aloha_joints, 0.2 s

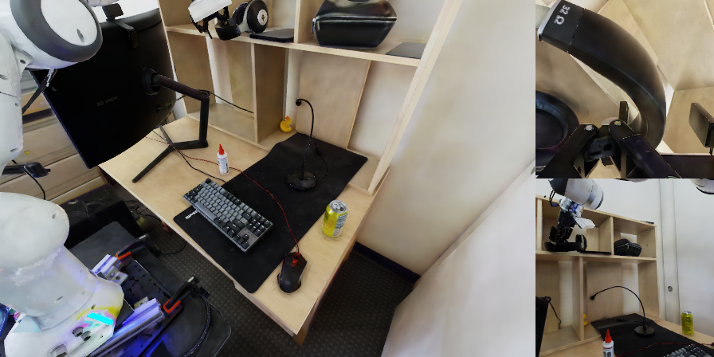R joints 30 36 -18 -55 16 128 -44, 819 292 503, 57 23 -79, -72 60 -35, 60. Camera 94 -467 628, 61 44 -65, 58 -81 -1
[0.521, 0.632, -0.316, -0.957, 0.278, 2.233, -0.769, 0.68]

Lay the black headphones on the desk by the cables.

[0.496, 0.679, -0.301, -0.880, 0.298, 2.228, -0.767, 0.23]
